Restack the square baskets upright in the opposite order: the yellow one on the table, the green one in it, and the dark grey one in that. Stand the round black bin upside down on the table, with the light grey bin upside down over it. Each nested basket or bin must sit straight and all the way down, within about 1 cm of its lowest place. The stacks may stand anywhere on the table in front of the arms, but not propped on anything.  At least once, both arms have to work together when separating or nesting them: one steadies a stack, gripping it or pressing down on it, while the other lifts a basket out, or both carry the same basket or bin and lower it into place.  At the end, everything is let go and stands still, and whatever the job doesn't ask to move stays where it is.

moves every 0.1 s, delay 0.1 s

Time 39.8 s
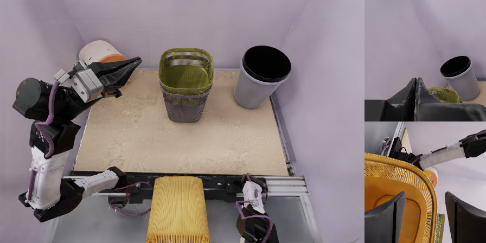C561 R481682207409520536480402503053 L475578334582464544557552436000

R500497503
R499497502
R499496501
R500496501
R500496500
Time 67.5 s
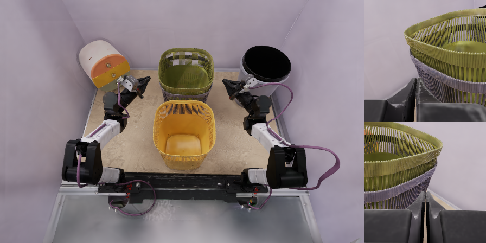C561 R548659391437474574578480559000 L464659394564473572577521440000

R510505506496505501500 L489507509496495500500
R510506506496505501500 L489507509496495500500
R509506506496504501500 L490508508496495500500
R507505505496504501500 L493508506496496500500
R505504504497503501500 L495506504497497500500
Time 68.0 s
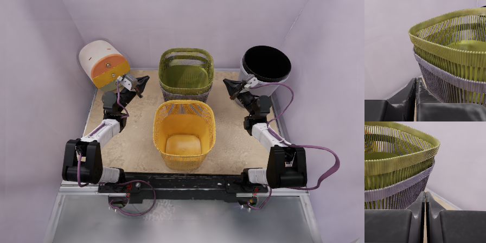C561 R550660392439475575579481558000 L462660395562475574579520442000

R502503503 L497504503498498500500
L498501502
hold
hold
hold
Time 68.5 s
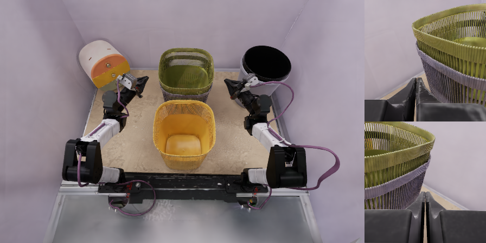C561 R551661393441476577581483556000 L461661396560476576580518443000

R499499499
R499499499
hold
R499499499
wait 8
R497500503 L502500502
R495500506 L504500506
R491501516501499499500 L510501514501501500500
R487502525501498499500 L514502522502502500500
R480503531502498499500 L519502527
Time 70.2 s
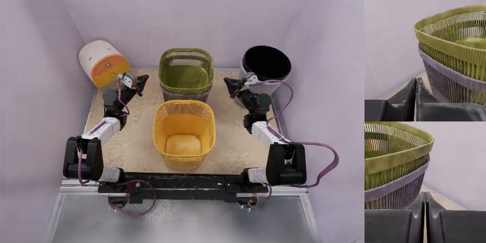C561 R550661396440476576580483557000 L462661400560476576580519443000

R477503533502498498500 L525502528502503501500
R475501526503498498500 L529500521502504501500
R476498521504498498500 L530497515503504501500
R478497513504499498500 L528498507502503501500
R478498508503499497500 L528499503501503501500
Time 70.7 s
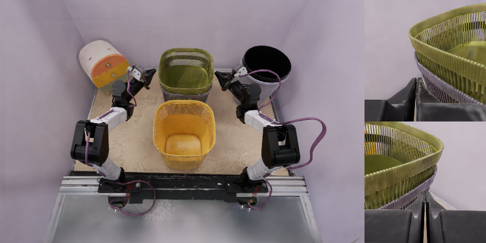C561 R540662406435476572576482563000 L471662409564476573576521439000

R480498505502500497500 L525499500
R480498503501499497500 L523500500500502501500
R478497501500497498500 L523500498498503501500
R478495499500496498500 L522500498497504501500
R478488496500495498500 L521493496497505501500
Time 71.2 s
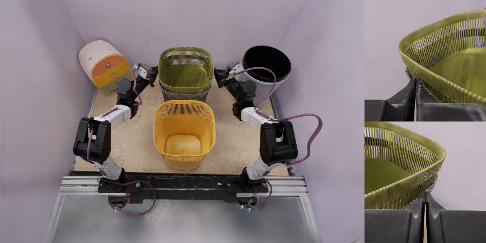C561 R537660409437475574578480559000 L475660411563474574578523442000

R479484495499495498500 L522486493498506501500
R483472494501495498500 L522472490500507501500
R484458491503495498500 L522458487502508501500
R484441487508494498500 L521440484507508500500
R484427483512494498500 L521425479512509500500
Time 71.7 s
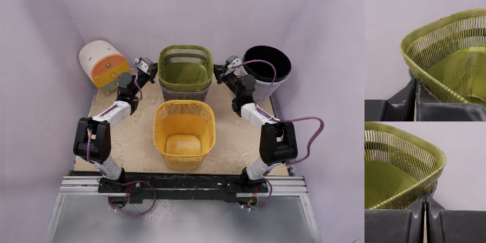C561 R536655412438479576579481559000 L474656415561479577579522443000

R484437480512493499500 L521436475512509499500
R484433477515493498500 L521431473514510500500
R484432477515493498500 L522430472514510500500
R484423478517493497500 L522421474516509501500
R484435477515493498500 L521434473514510501500
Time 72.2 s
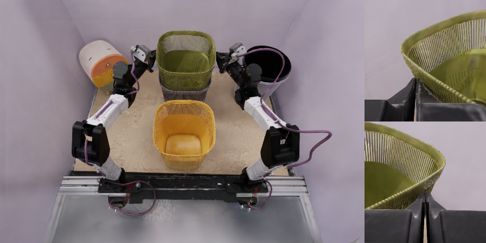C561 R536635412439470573579475556000 L474635415560470574580528446000

R484435476516493497500 L521434472514510501500
R484438477514493497500 L522437472513510502500
R484428478516494497500 L522428473515510502500
R484420477518494497500 L522421472517509502500
R484426481517494496500 L522426476516509503500
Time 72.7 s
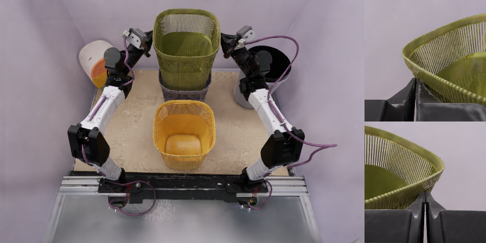C561 R536607408438456565579465551000 L474607411561456566579537452000

R483437487514495496500 L522437482513508503500
R483444491512495495500 L523444486511508504500
R484452492509495495500 L523452487509508504500
R484456492508495495500 L523457487508509505500
R484470492506495495500 L523471487505509505500
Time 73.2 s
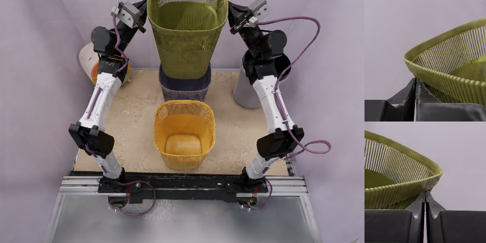C561 R536580406438444555579455543000 L474580409560443556580546461000

R484482494503495495500 L524482488502509505500
R483499497500495494500 L524499491499509506500
R483506499498495495500 L523506493497509505500
R483510499497495495500 L523510494497509505500
R483510498498495495500 L523510492497509505500
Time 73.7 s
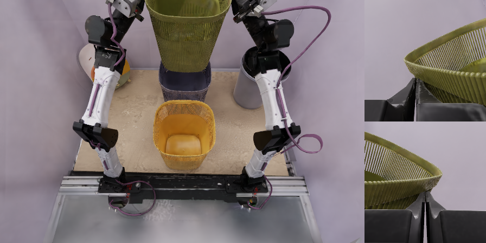C561 R536573405438442553578453540000 L474573408560441554580548463000

R484509497498495495500 L524509492498509505500
R484508496499495495500 L524508491498509505500
R484508496499495496500 L523507490498509504500
R484507496499495496500 L524507490499509504500
R484507496499495496500 L523507490499510504500
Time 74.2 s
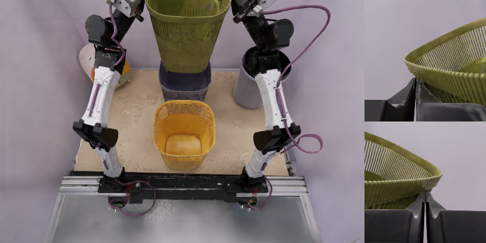C561 R536574405438443553578453540000 L474574408560442555580548463000

R484507496499495496500 L523506490499509504500
R484507493499494496500 L522506487499509504500
R484507490498494496500 L522506484498509504500
R484507482498493496500 L521507476498510505500
R484508475497493495500 L521507469497510505500
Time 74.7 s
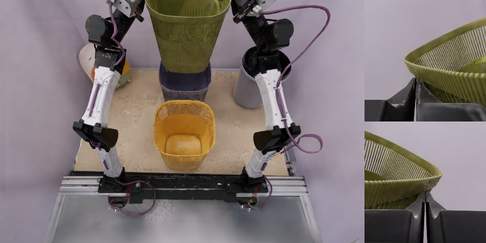C561 R536574405438443554578452540000 L474574409560443555580548463000

R484508462496492495500 L520507456497511506500
R484504450497491494500 L519502443498512506500
R483501439498490494500 L518499433499513506500
R483500434498489494500 L517497427500513506500
R482503448499490494500 L517499442500512506500
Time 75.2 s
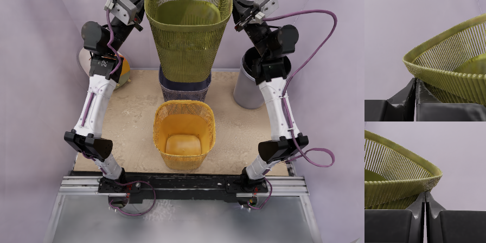C561 R536575393436447555577452543000 L474576396563447557577547458000

R483508453497490494500 L517505447498512507500
R483515458495490493500 L517511452496512507500
R483521471493491493500 L518520466494511507500
R483520466493491493500 L517519461494511508500
R483518459493490493500 L517517455495512508500
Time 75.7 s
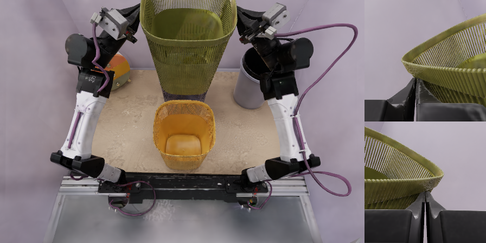C561 R536573377433448553574451546000 L474573380566448554575549455000

R483519466494491493500 L517518463495511507500
R484518462493491493500 L517518457494512507500
R485518460493491493500 L517519456494512508500
R485522472492491493500 L518523468493511508500
R485524470491491493500 L518525466492511508500
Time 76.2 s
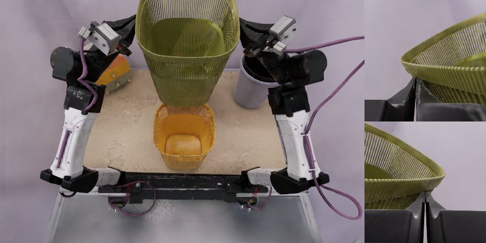C561 R535572361429452551570449550000 L473572363569450552572551453000

R485524469491492493500 L517526465491511508500
R485526479491492493500 L517528476490510508500
R485527476490492493500 L516529473489510508500
R485529477489492493500 L516531475489510508500
R486529485490494493500 L515530483490508507500
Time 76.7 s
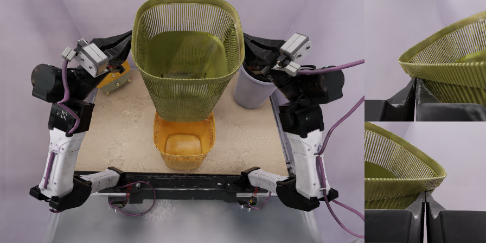C561 R535572347425454548567449554000 L473572347574453549568552448000

R486532488489494493500 L514532486489507507500
R488532492490496494500 L515534492489506507500
R489532497490497495500 L513536498488504507500
R489532500490497495500 L512536500488504506500
R490530502490498495500 L512535503489504506500
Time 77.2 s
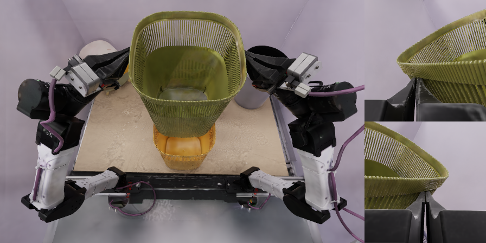C561 R534576336422457546563450559000 L472575337577456547564551443000

R491529504491498495500 L512533504490503505500
R491526506492499496500 L512530506491503505500
R492525507493499496500 L512528506491502505500
R491525508493499496500 L511527508492502504500
R492524508493499496500 L510527508492502504500
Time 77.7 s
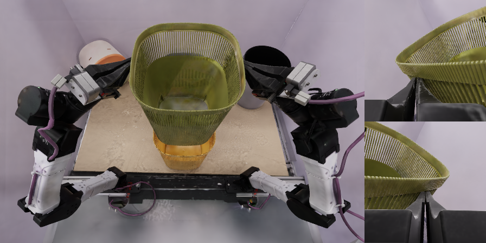C561 R535579333422460548562451561000 L473579335578460548562550440000

R491523508493499496500 L509526508493502504500
R492521508494499497500 L509523508493502503500
R492519509495499497500 L510520509494502503500
R493517509496499498500 L510518509494502503500
R492514510496499498500 L510516510495502502500
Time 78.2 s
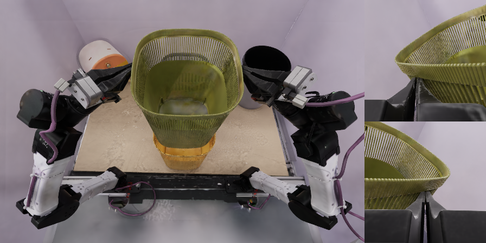C561 R535582333421462548561452563000 L473582334579462548562549438000

R492513510496499498500 L510516510495501502500
R492512510496499498500 L510515509495501502500
R492512510496499498500 L509514509495502502500
R492512510496499498500 L509515509496502503500
R492512510496499498500 L509515509496502503500
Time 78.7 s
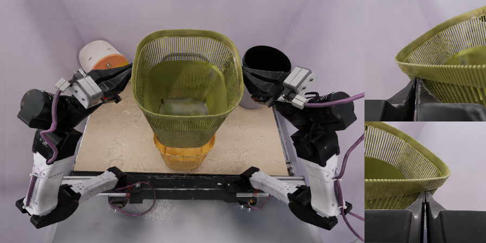C561 R535583333421463549561452563000 L473583334578462549562548438000

R492512510496499498500 L510515509496502503500
R492512510496499498500 L510515510496502503500
R492513511497499498500 L510516510496502503500
R493515512497499498500 L510517511496502503500
R493516513497500498500 L510519512496502502500
R493518514497500499500 L510521514496502502500
R493516513 L509520514497501502500
R494516513 L510519514497502501500
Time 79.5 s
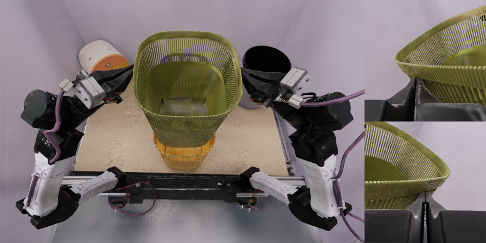C561 R534586334421464550562453563000 L473585336578463551563548439000

R495514512 L511518513498502501500
R494513511 L510517512498502500500
R493512508500497501500 L509516511
R492513506500496501500 L507517510
R492515506500496501500 L507518511
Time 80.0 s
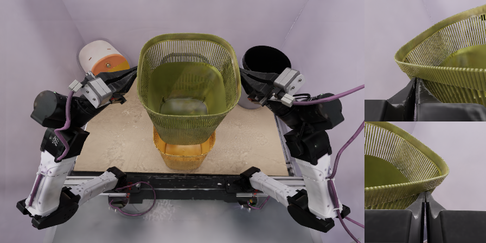C561 R535590338423464553564453561000 L473589338578463552563548439000

R492517504500496500500 L508521508499503500500
R493517501500495500500 L509521505499504500500
R493518496500495500500 L509523499499505500500
R493519493500495500500 L508523496499505500500
R493523492500495500500 L508527495498505500500
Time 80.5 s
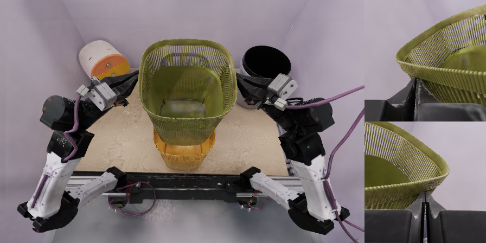C561 R535596338423466554564454562000 L473596339577464553564547439000

R493526493500495501500 L508530494498505500500
R494535499497496501500 L509539499495504500500
R494543505494498501500 L508547504493503500500
R493534506494498501500 L508538506493503500500
R493536507492498502500 L508540508490503500500
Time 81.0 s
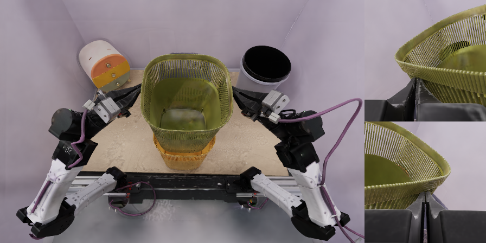C561 R535609336422468554562456564000 L473608338578467553563546437000

R493537507490497502500 L508542509488503499500
R493542507489497502500 L508548509487503499500
R492547508486497502500 L507553510485503499500
R492548508486497503500 L507553509484504498500
R493548507485497503500 L507552508484504498500
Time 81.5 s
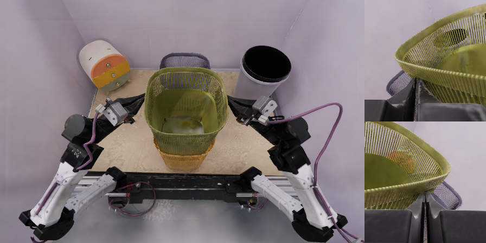C561 R535623339423475559564464568000 L473623340577474559564537433000

R493548506486496503500 L508552506484504498500
R494546506486496503500 L508550504485505497500
R493545505487496504500 L508549504486505497500
R493545504488496504500 L507549504487505497500
R493543502490496504500 L506546502488505496500
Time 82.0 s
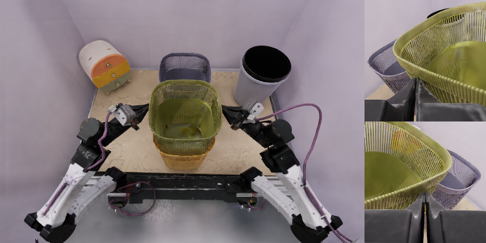C561 R535643343424488564565477572000 L473643344575487564566524429000

R494530500493496505500 L507533499492506496500
R494526500495496505500 L507528497495506496500
R496523500498497505500 L507524496498506495500
R497521498500497505500 L506522495500506495500
R498519498501497504500 L505520494501505495500
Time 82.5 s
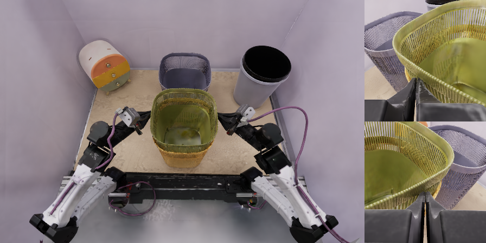C561 R534657343424493565565485574000 L473658346575493566566516427000

R503510500502499505500 L500510496502503495500
R507504501504501505500 L495504498504501495500
R516505508503505505500 L487504505503498495500
R524505514502509504500 L478505512502493496500
R532508528501514504500 L472507525502489496500
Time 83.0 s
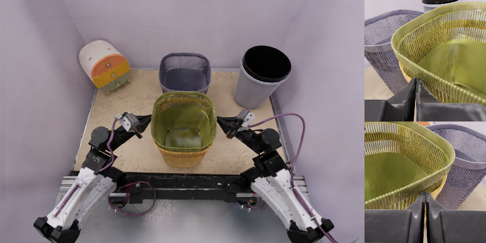C561 R537659343425488565566485574000 L471659345575488565566516427000

R533511535501515504500 L470511534501487496500
R525512530501511503500 L477513531501490497500
R521515534501509503500 L481517536500491497500
R520514537502508503500 L482516538502492497500
R523515543504509503500 L480515544504491496500
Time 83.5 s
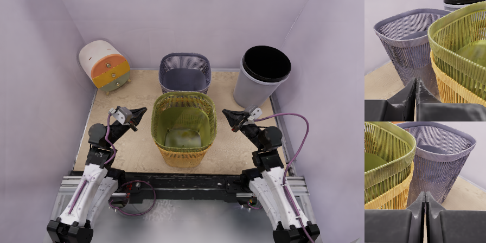C561 R545661354433485573574486565000 L464662356568485572574516434000

R526515546504510503500 L477516548504490496500
R525512544506509503500 L477513546506490496500
R524506540508508503500 L478507542508491496500
R521501529509507503500 L480502531508492497500
R519501524508507503500 L481498525508493497500
